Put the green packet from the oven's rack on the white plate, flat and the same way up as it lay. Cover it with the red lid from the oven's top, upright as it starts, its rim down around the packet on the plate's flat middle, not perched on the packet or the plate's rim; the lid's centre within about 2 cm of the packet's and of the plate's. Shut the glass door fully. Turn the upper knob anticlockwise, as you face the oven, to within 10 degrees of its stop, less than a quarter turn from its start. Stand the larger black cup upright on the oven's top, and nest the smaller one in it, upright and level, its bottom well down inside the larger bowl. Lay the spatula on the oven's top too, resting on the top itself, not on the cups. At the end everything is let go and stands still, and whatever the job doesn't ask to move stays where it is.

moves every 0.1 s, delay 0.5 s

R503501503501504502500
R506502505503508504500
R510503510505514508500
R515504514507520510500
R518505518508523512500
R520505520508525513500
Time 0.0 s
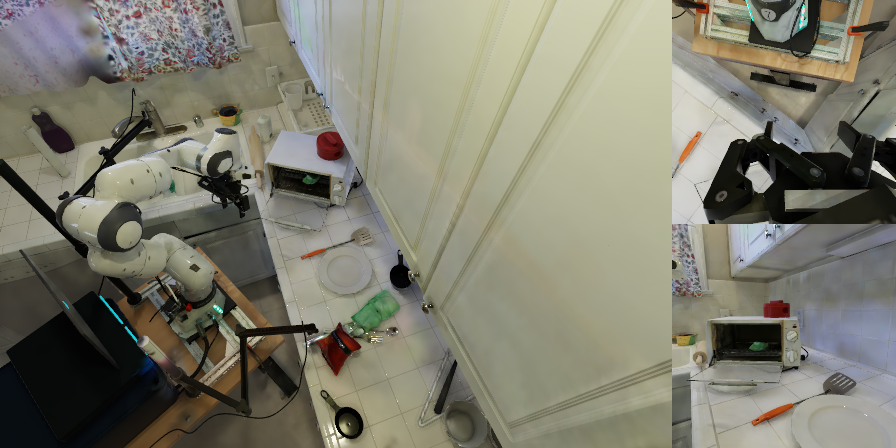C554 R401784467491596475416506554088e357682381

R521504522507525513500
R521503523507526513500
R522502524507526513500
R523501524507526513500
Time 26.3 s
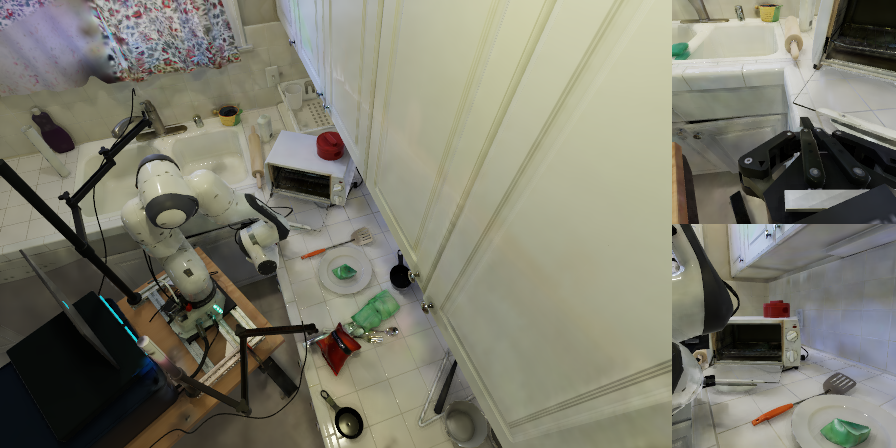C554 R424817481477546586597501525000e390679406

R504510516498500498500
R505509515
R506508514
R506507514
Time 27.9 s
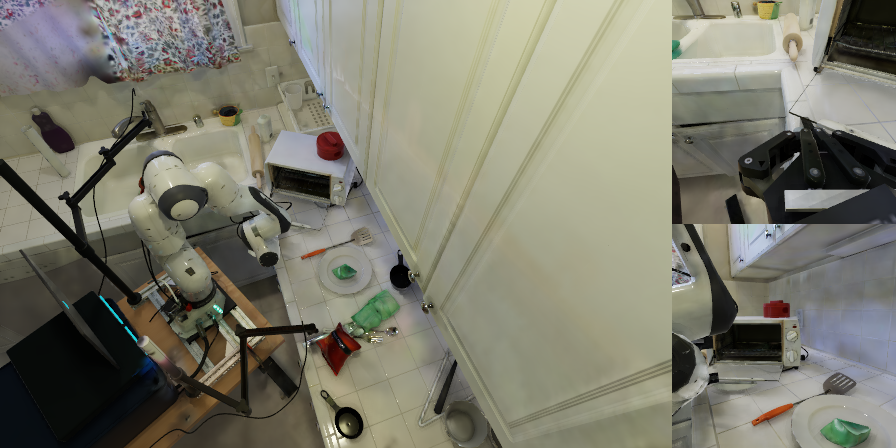C554 R424820489477547585597500525000e393681412

R499497498
R499497498
R499497498
R499497498
R500486501502502500500
R501474504504503501500
R502459509506505502500
R504447514508507503500
R504440519510508503500
R503438523510509503500
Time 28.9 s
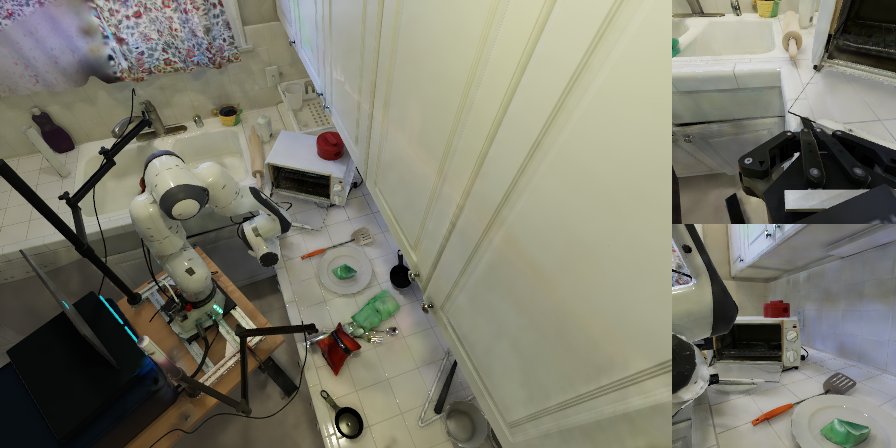C554 R424820489478547585597500525000e393681412

R502442529510509504500
R502447534510508504500
R503455539509507504500
R505462541508506504500
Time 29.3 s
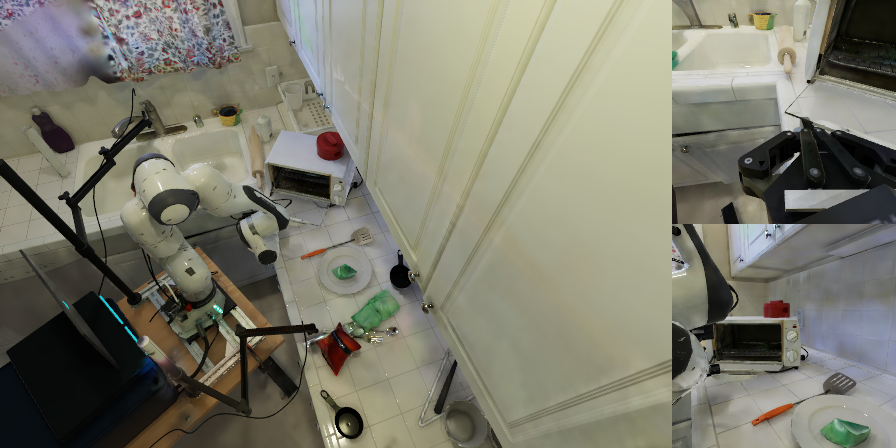C554 R426811492481543588598499522000e387679406

R507472541505504504500
R508480539502503503500
R507489530500501503500
R506494528499501503500
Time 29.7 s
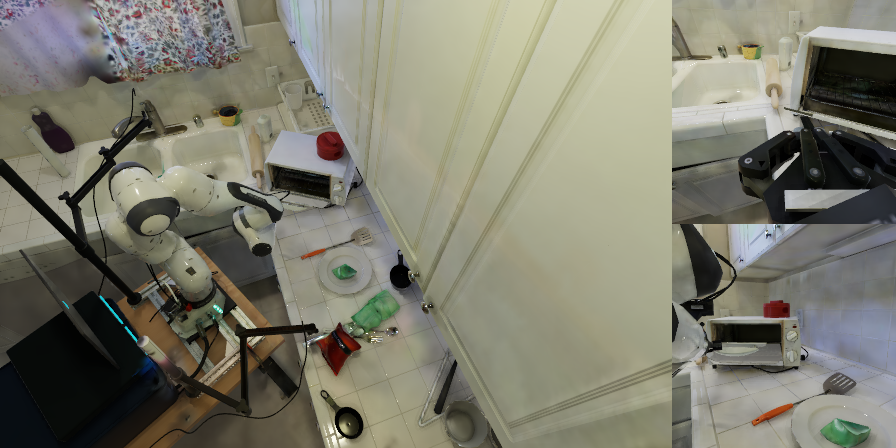C554 R428794500489532594599497513000e378678398

R507499525498500503500
R507501525498500503500
R506503524498500504500
R505505520498500504500
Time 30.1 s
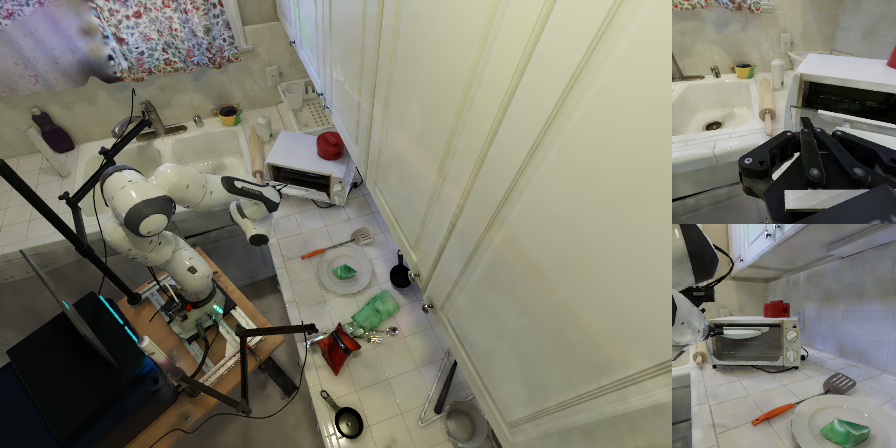C554 R430784509493525597600497508000e375678396

R504507518498500503500
R504507517498500503500
R504506518498500503500
R504505519498500503500
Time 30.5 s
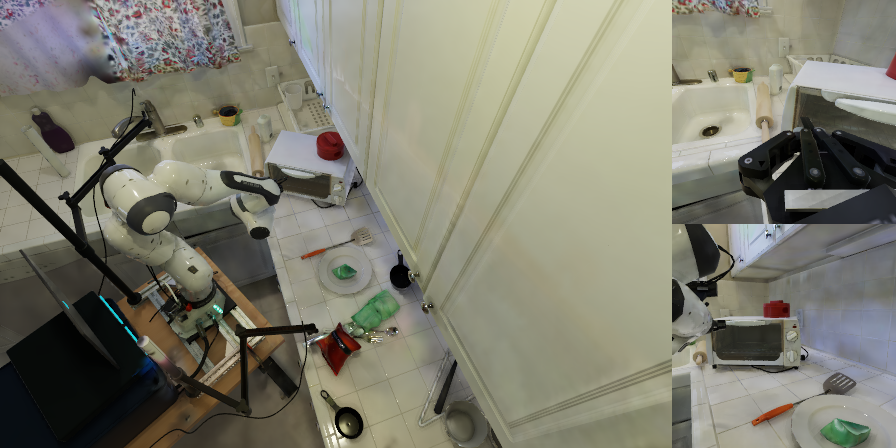C554 R431781514493524597600497508000e376678397

R504505518498500503500
R503506516498500503500
R503507513498500503500
R502508511498500503500
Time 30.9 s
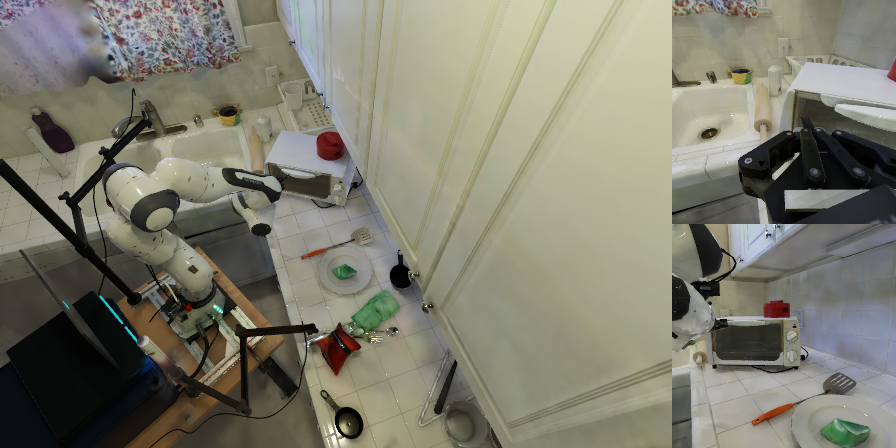C554 R431780517493524597600497508000e377678399

R502508510498500503500
R501507509498500503500
R501507509498500503500
R501506509499500503500
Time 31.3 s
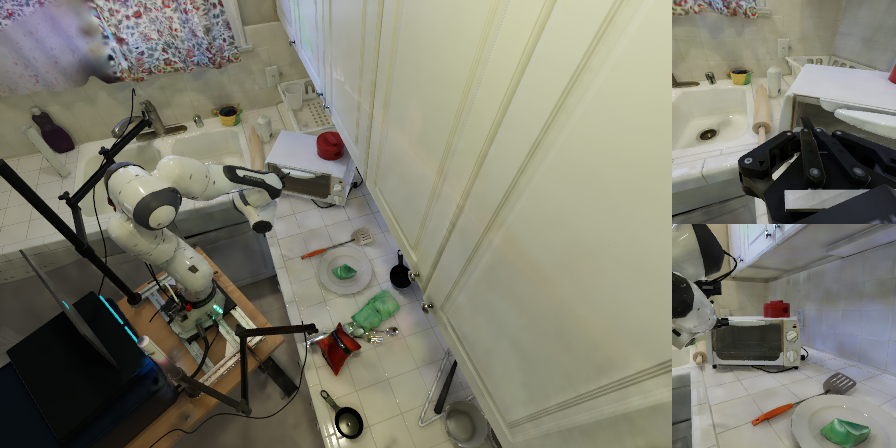C554 R432780519493525597600497508000e378678400

R501505507
R501504504
R501501501
hold
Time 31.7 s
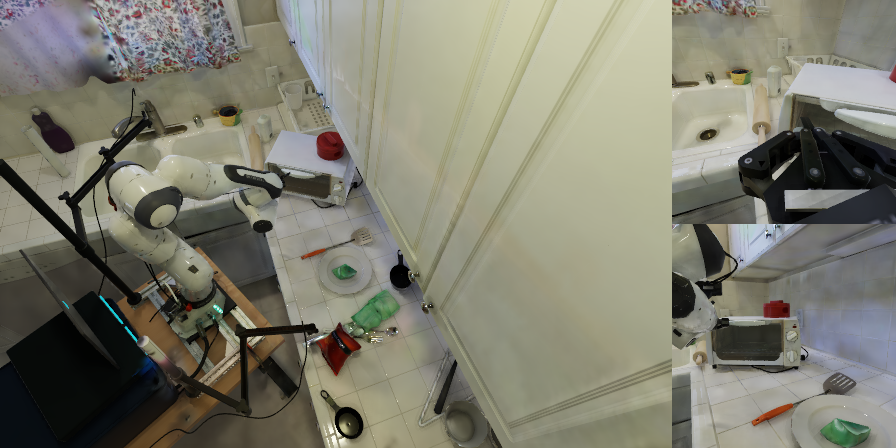C554 R432780520493525597600498508000e378678401

R500497498
R499497498
R499497498
R499497498
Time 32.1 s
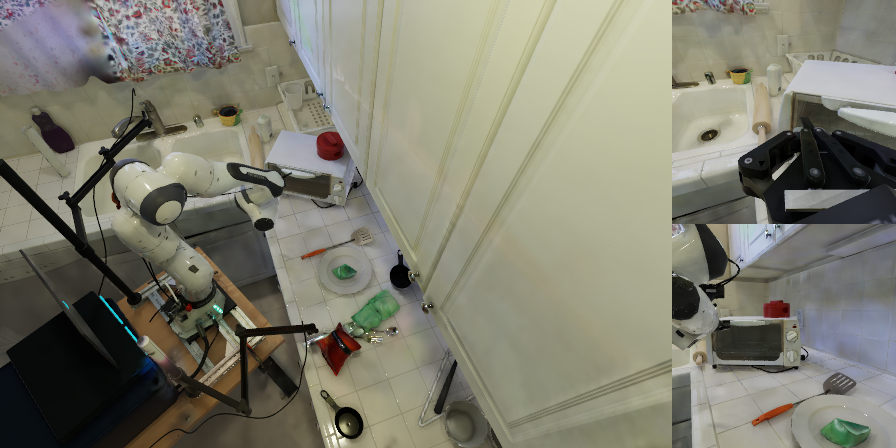C554 R432782522492526596600500508000e380678404

R499497498
R499497498
R499497498
R499498498
R499499498
R499500497
R499501497
R499501498
hold
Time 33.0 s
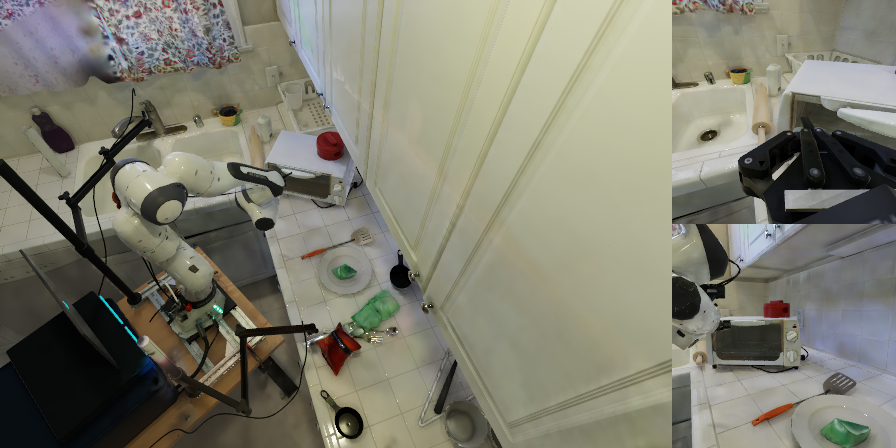C554 R433782523492526596600500508000e380678404

hold
hold
hold
R498499487
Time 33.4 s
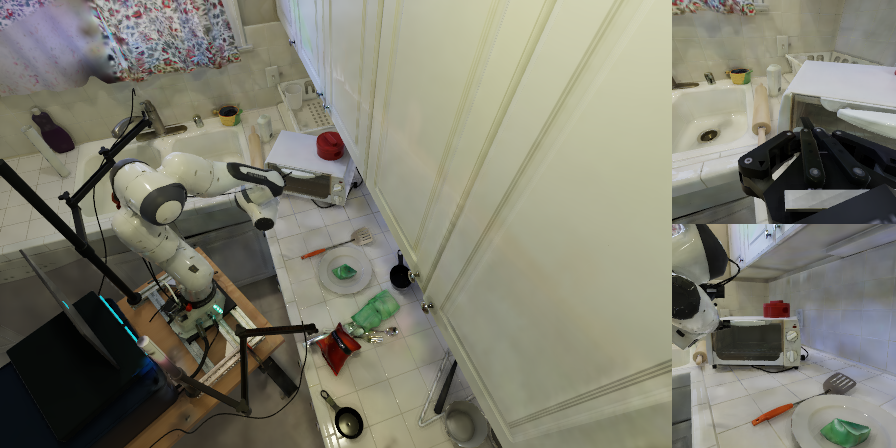C554 R432782522492526596600500508000e380678404

R495499475
R497499465501502505500
R500498460503503509500
R512497467505505515500
R523498477506506519500
R535500486507507521540
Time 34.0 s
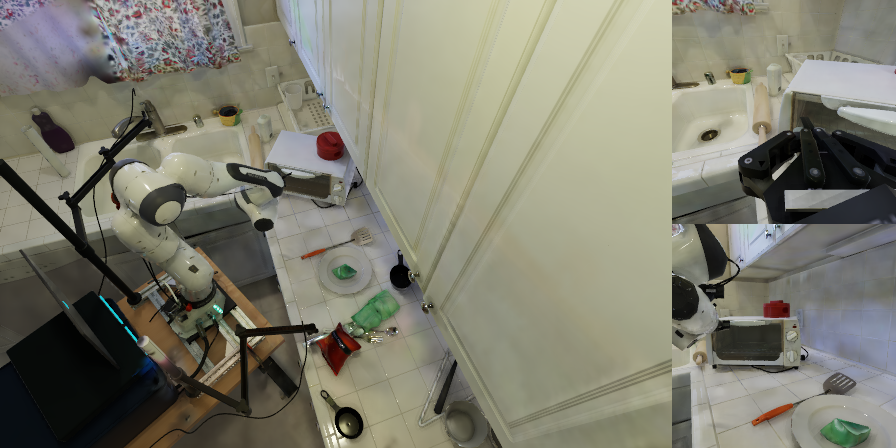C554 R432782521492526596600501508000e380678403

R542504491506507522539
R534508496503504517536
R538511498503504516527
R542512499503504517518
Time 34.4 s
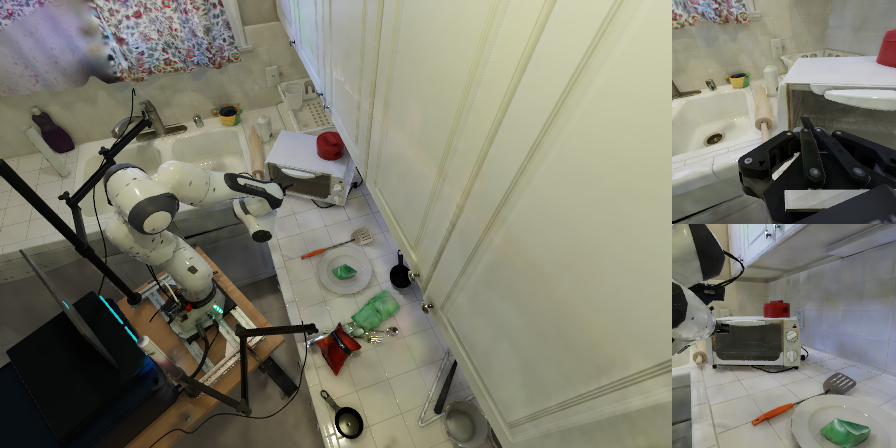C554 R435782511495522597599510503000e377678398

R539511500503503515510
R543513498503504515500
R546514497503504517500
R542514497502503515500
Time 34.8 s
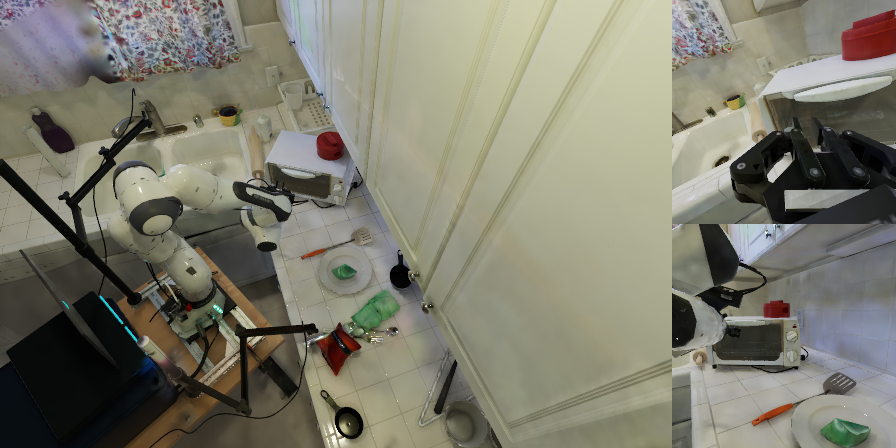C554 R444780506500514599595530495026e381678399

R545514496503503515500
R547515495503504516500
R543515496503503515500
R545516495503503516500
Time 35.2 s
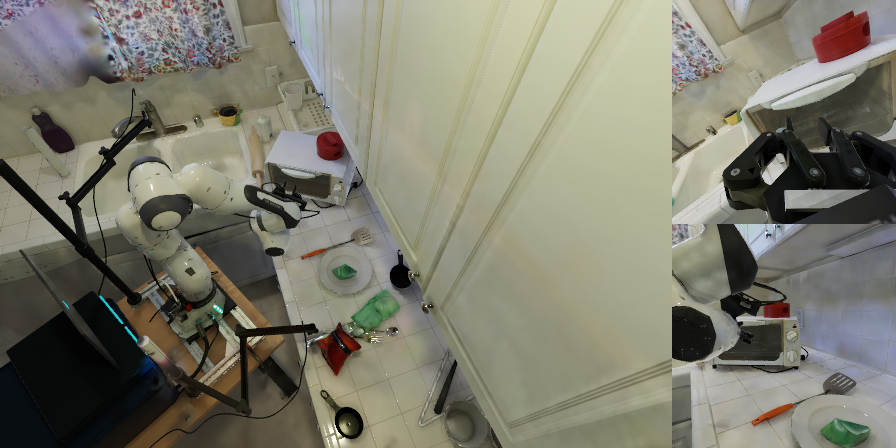C554 R454781504505510599589545491040e387679404

R548516494504504517500
R545515495504503515500
R547516494504504515500
R547516494504504515500
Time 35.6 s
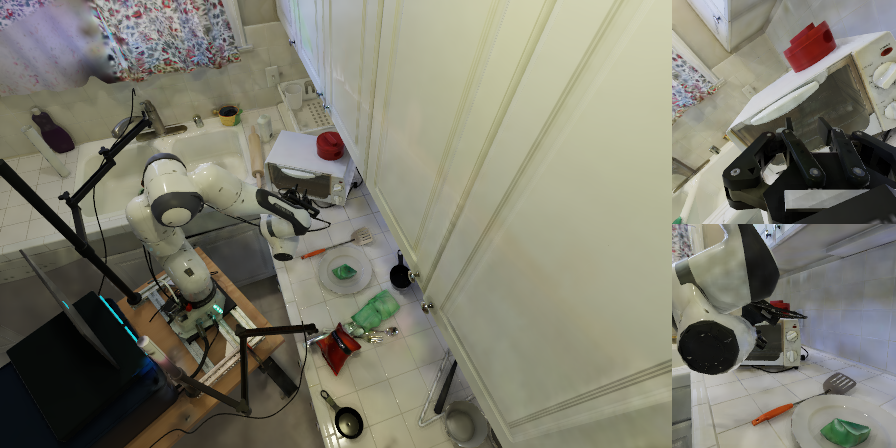C554 R466782502510506599580559488040e394681408

R545515495504504515500
R533514498503502510500
R529513500503502509500
R526512501502502508500
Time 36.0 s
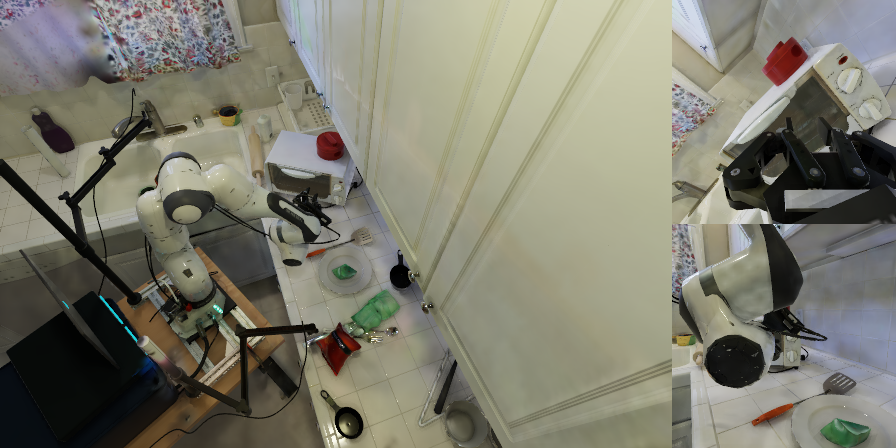C554 R478783498515503599569571487040e401683412

R525511500502502507500
R523510500502501506500
R521510500502501505500
R517510502501500504500
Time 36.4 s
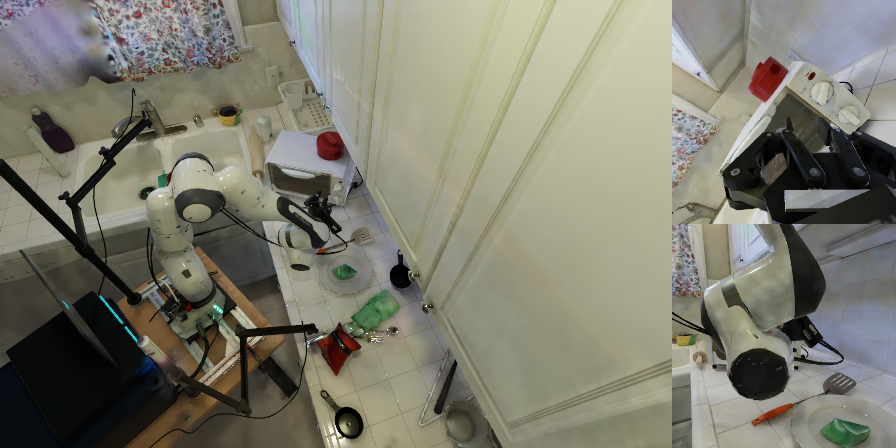C554 R488785495519501598559580487040e407686415

R515510502501500503500
R515510502500500503500
R516509502501500504500
R516509501501500504500
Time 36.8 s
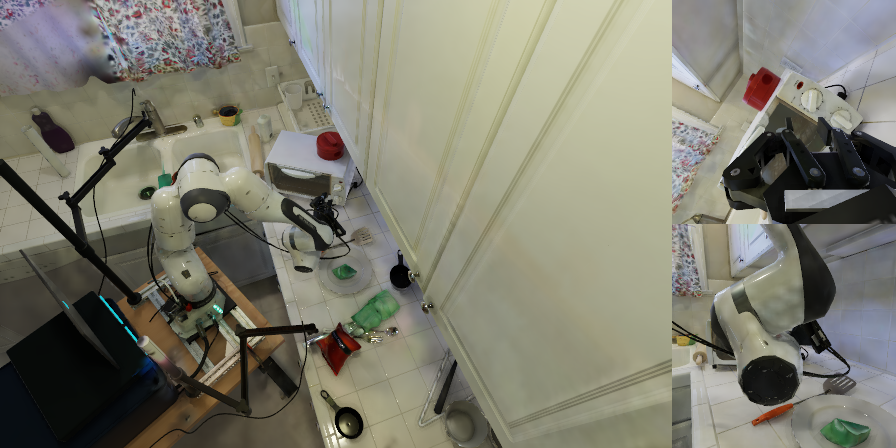C554 R493786494522500598553584488040e410687416

R514509502
R511509503
R509509504
R507508504
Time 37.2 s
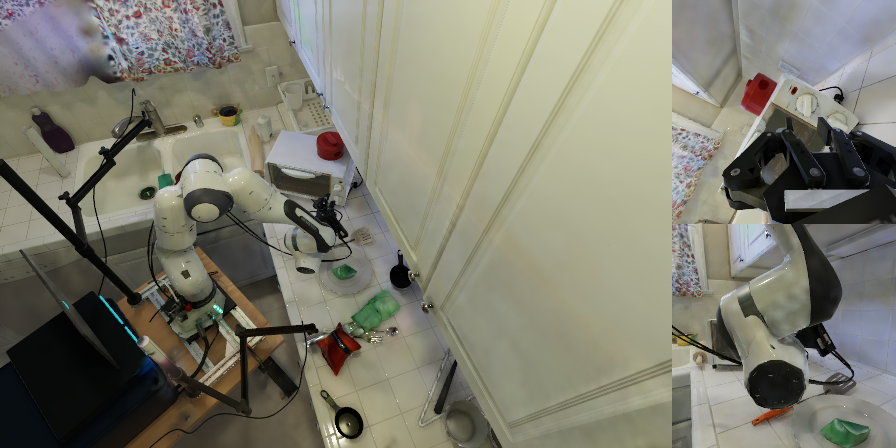C554 R496787493523500597550586488040e411688417

R507508504
R506507504
R504506503
R502503502
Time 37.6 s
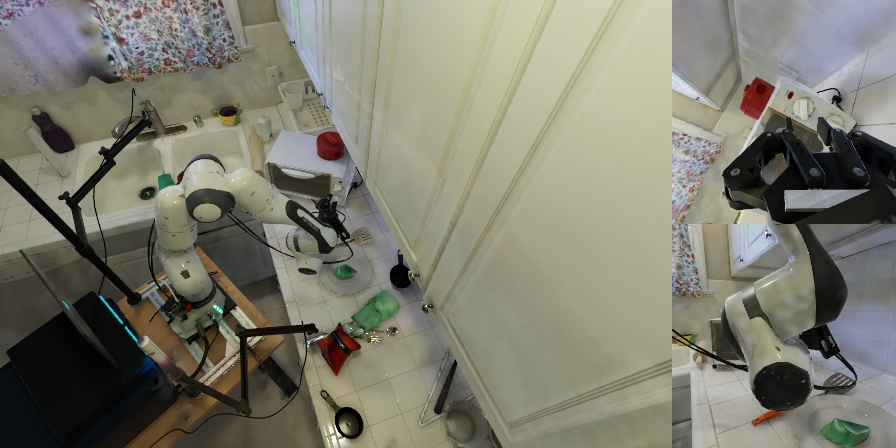C554 R498787493524500597547587489040e412689417

hold
hold
R499498500
R499498500
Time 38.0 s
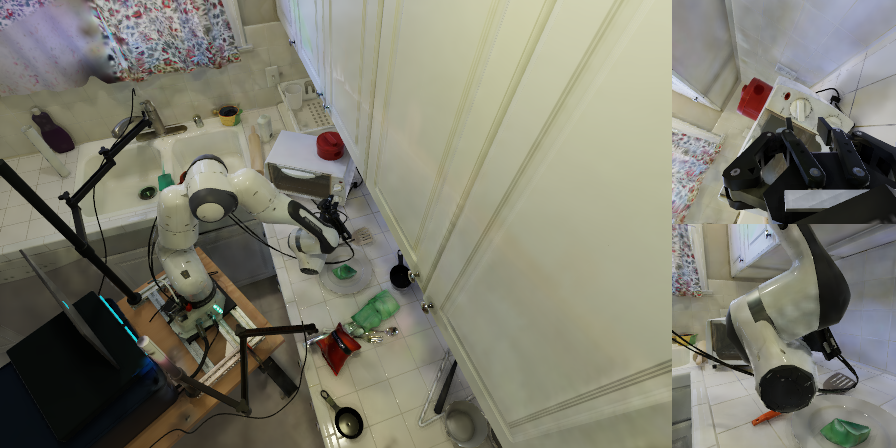C554 R499788493523500597547588489040e414690418

R498498500
R498498500
R498498500
R498498500
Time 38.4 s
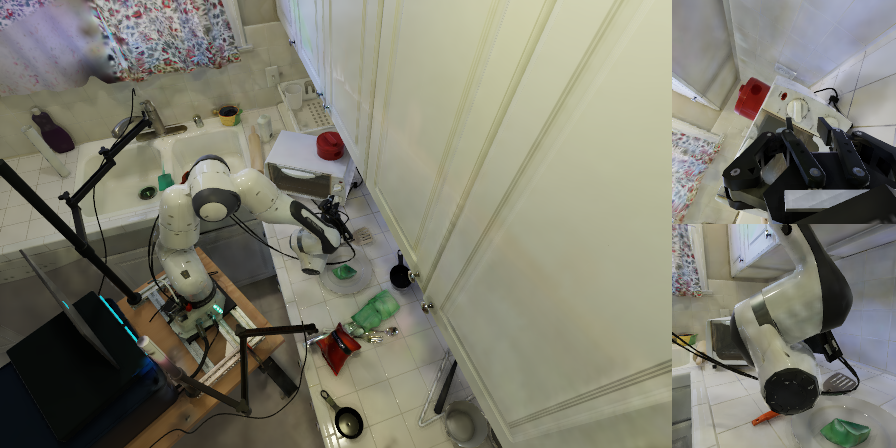C554 R500789494523500597547588489040e415691419

R498498500
R498498500
R501498510499500498500
R503498520499500496500
R503500520499500496500
R504502523497500496500
R506506522496501496500
R508508520496501496500
R508509519496501496500
R507511514496500496500
R508512512496500497500
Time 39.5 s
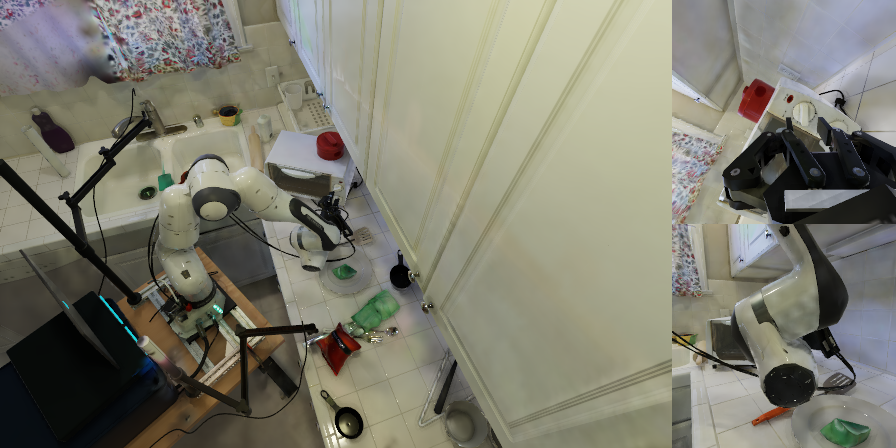C554 R500787498523498597548587491040e415691420

R508513511496501497500
R508513512496501497500
R508513513496501498500
R507512512496500498500
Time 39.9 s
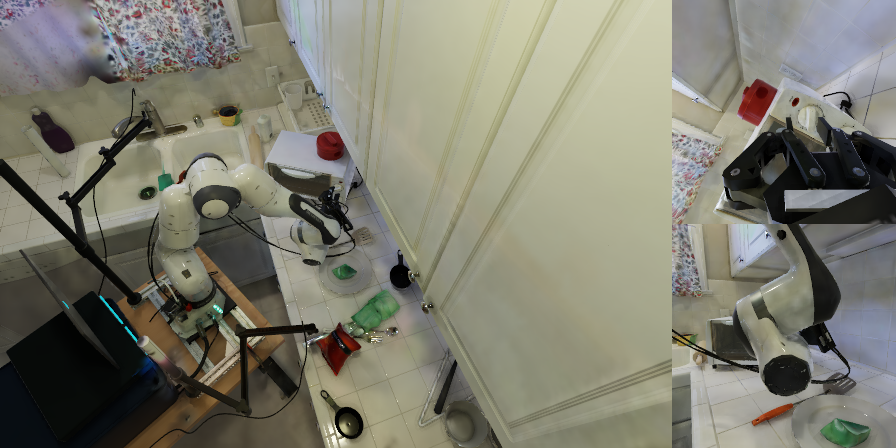C554 R500786503523497597549587491040e414691422

R507512510496500498500
R507512507497501498500
R506512506497501498500
R506512505497501498460
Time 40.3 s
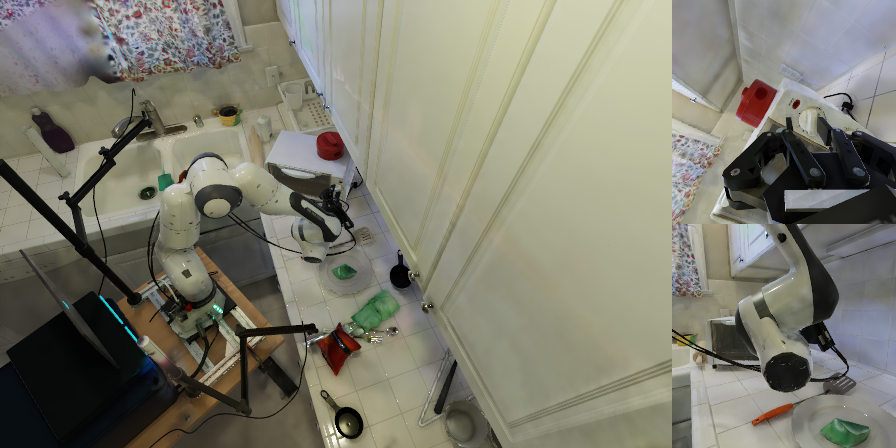C554 R501786505523497597549587491040e414692423

R505512504496500498460
R505511504497500498464
R502507505498499497473
R500503506499499497483
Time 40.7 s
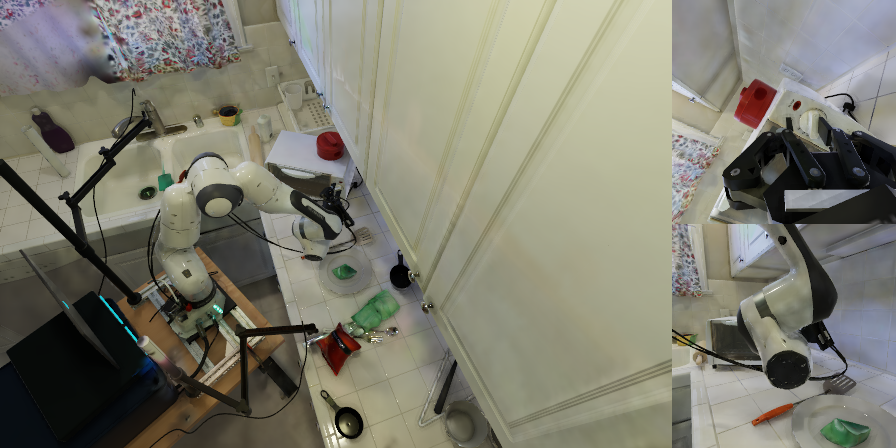C554 R501786507523498597550586491040e415692423

R499500506499499498489
R499500506500499499489
R499500506500499499489
R499500506
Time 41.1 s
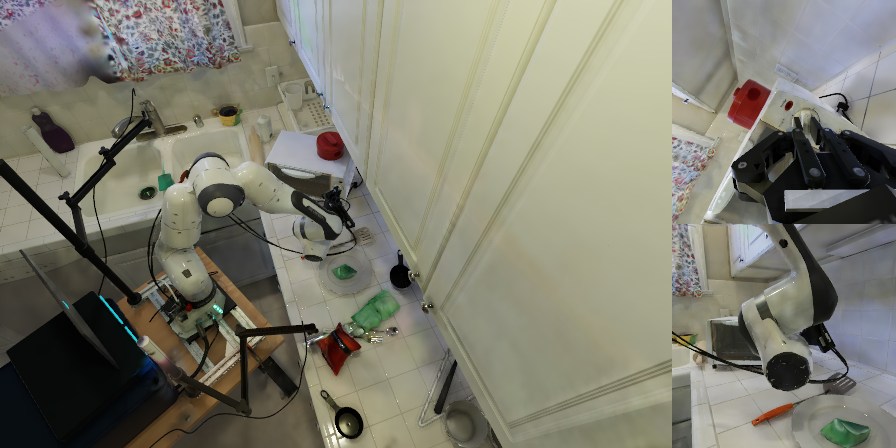C554 R503789507524500597549586488015e415693424

R499500506
R499500506
R499500506
R499500506496499487490
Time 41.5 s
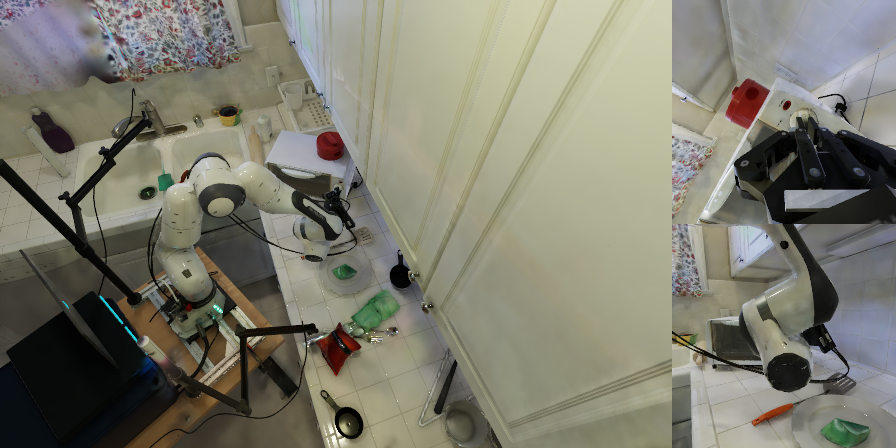C554 R503789507524500597550586487011e416693424

R499500506493499474490
R499500506489499458490
R499500506486499448490
R499500506485499442490
R499500506485499441490
R500501506487499448490
R500501506489500455490
R500501506492500467490
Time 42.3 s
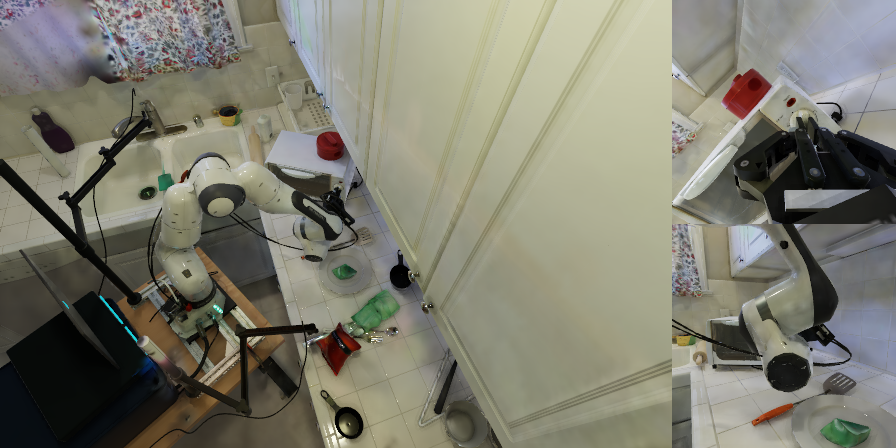C554 R503789507524500597571568482011e416693424

R501501506494500476490
R501501506497500486529
R501501506499500492529
R501501505500500496527
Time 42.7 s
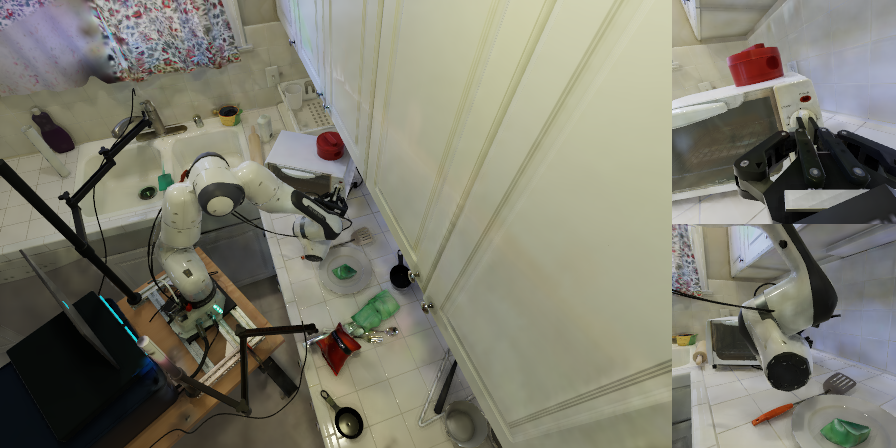C554 R503788507523500597596516477011e415693425

R502504501499500498518
R503505497500501500510
R503505497
R503505497
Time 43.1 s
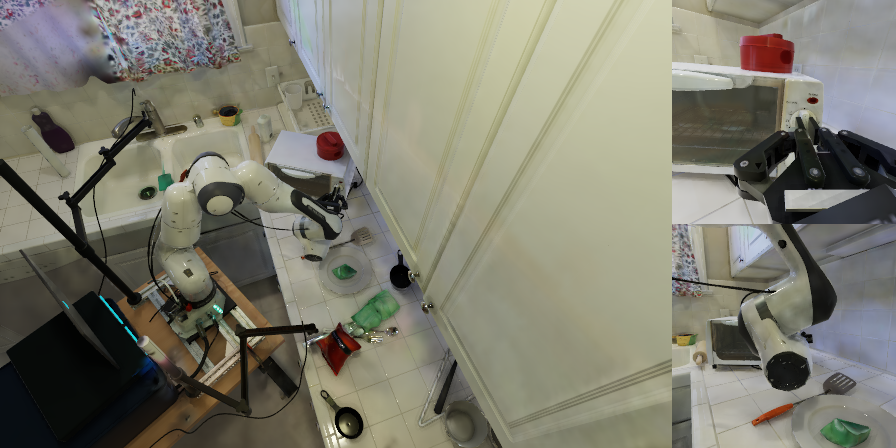C554 R502788508523500597597491477017e415693425

R502503497
R501501498
hold
hold
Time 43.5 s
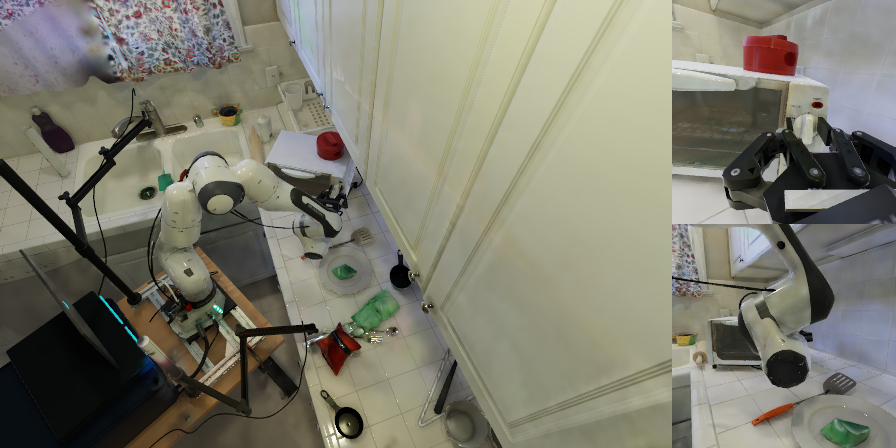C554 R502788509522500597597489478040e415693426

hold
hold
hold
hold
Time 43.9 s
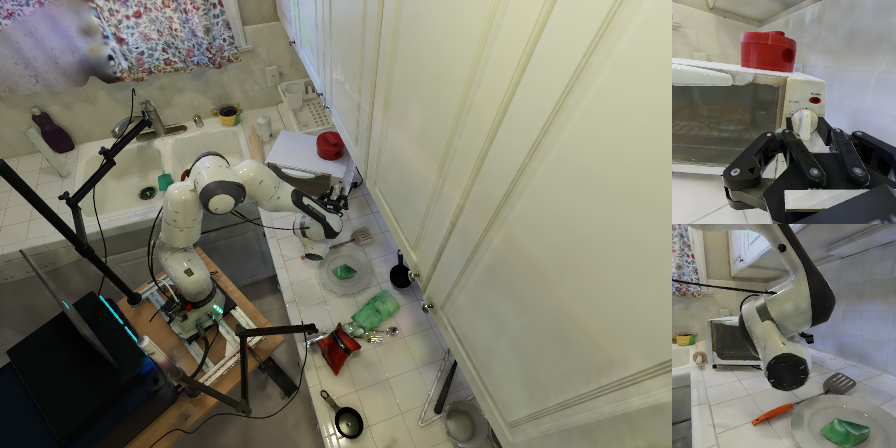C554 R503789509523500597597489477040e415694427

hold
R496500486
R493500473499500500500
R488500465494499495500
R482500461488497491500
R479496468484496486500
R479494475480496484500
R479494481478496483540
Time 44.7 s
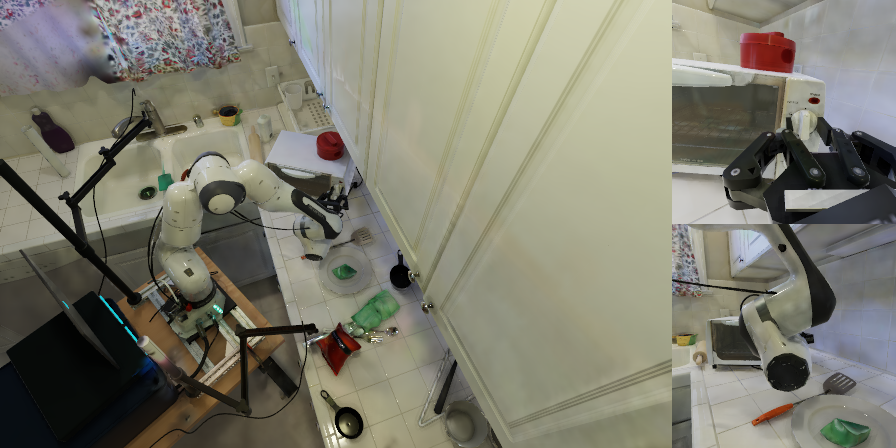C554 R503789508524500597597489477040e415693426

R478495485477495482540
R478496486477494482540
R479498485477494482536
R481500483477493482527
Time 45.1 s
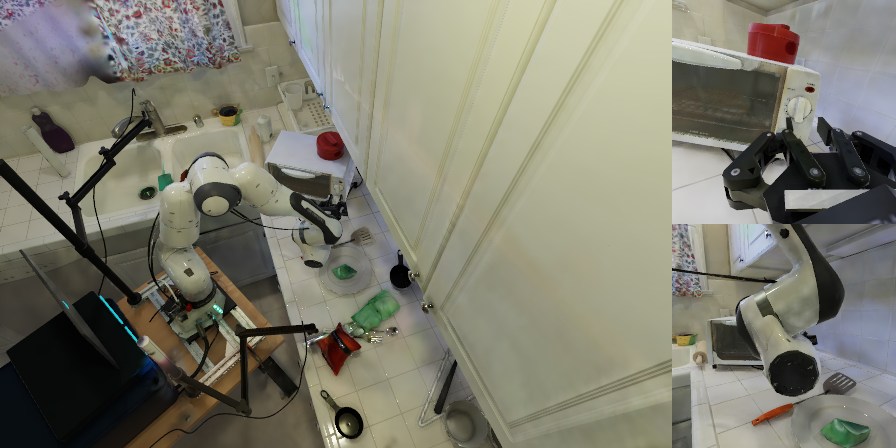C554 R502791499522508597596478480040e413691423

R483500483478493482518
R486500482478492482510
R488500483478492481500
R490501484477491481500
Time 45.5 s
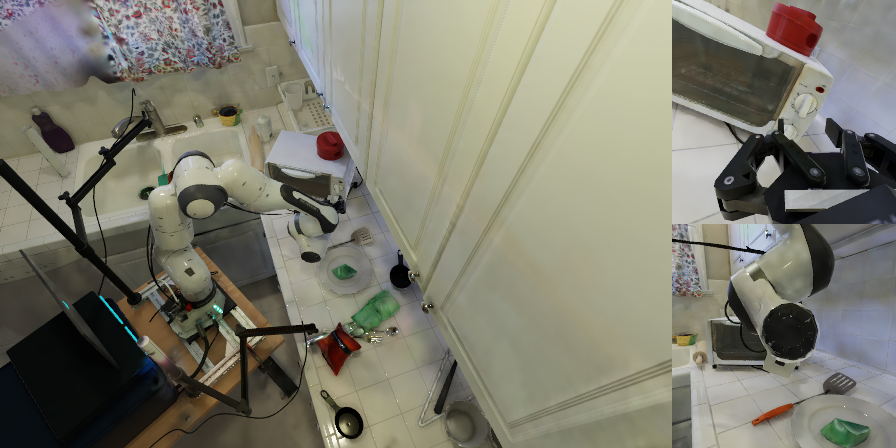C554 R498790496520524595591459492065e406686418

R492501485477491481500
R494500486477490481500
R496499486478490481500
R500499486478490481500
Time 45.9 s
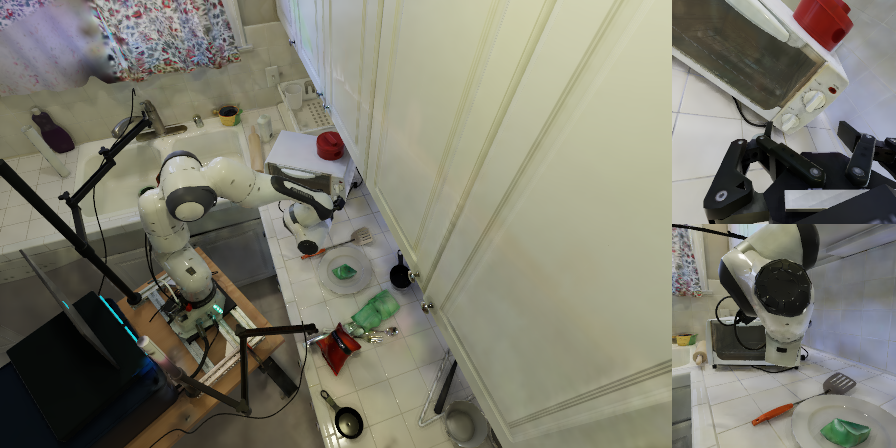C554 R496791492519540590582443508088e400683413

R502498487478490481500
R505497489478489481500
R508495490478489480500
R511493492479489480500
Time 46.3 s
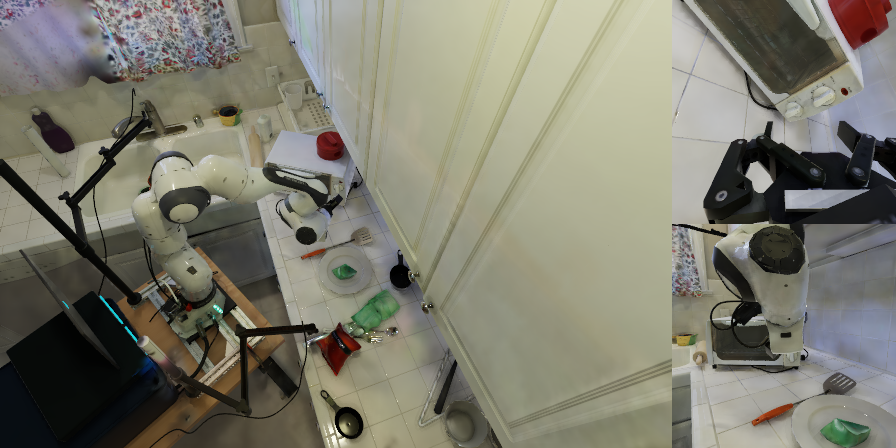C554 R495792490519554582569434528088e396681411

R514492493479489479500
R515489495479489479500
R517488497479489479500
R518484499479488479500
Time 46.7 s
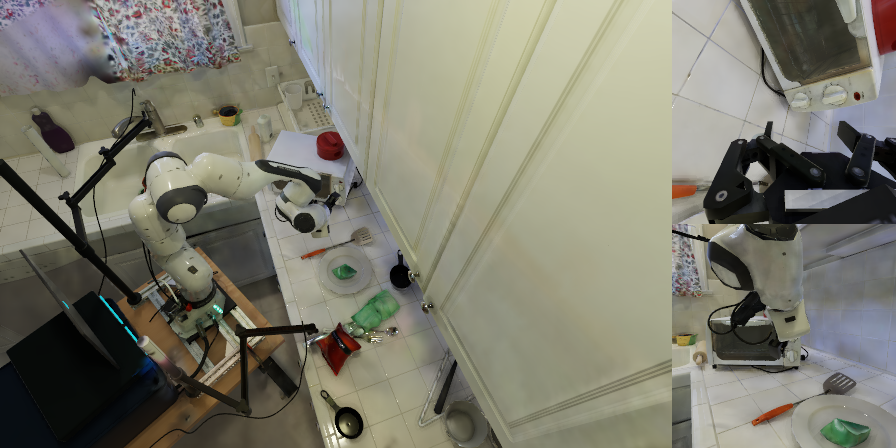C554 R496793487521567572554431548088e394681410

R519482501480489479500
R519478505481489480500
R519475508482489480500
R517470512484488479500
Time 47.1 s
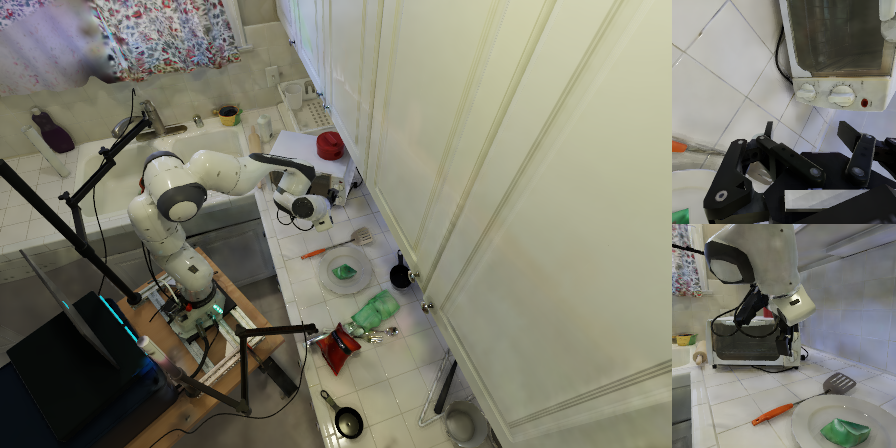C554 R499792486527575560535434567088e393681411

R515466516485487479500
R511460523487486479500
R506454530488485479500
R500450542490484479500
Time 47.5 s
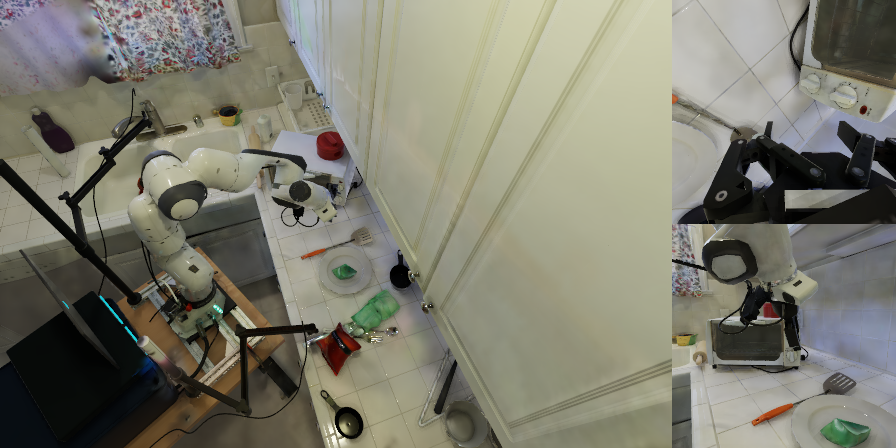C554 R503789486534581548513445582088e393681412

R495447551490484480500
R489447558492484481500
R485447562492485481500
R483453555494488484500
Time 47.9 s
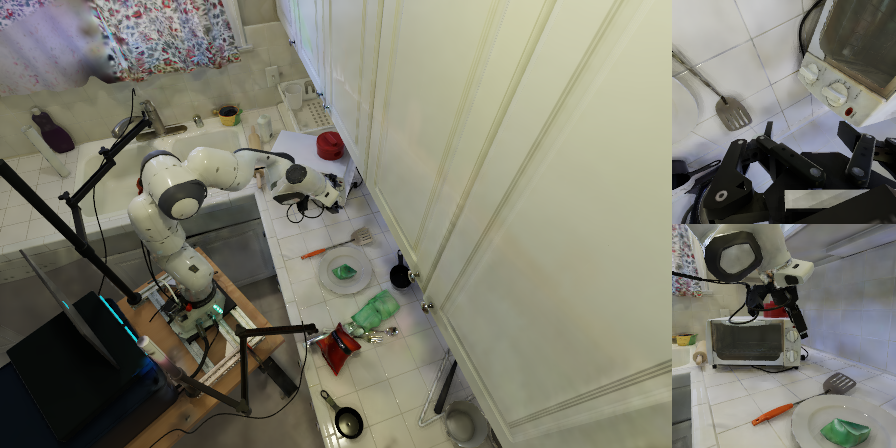C554 R506782491543581540491460591088e392681412

R483459547495491486500
R484464540495493488500
R490472528496495491500
R489472528497496491500
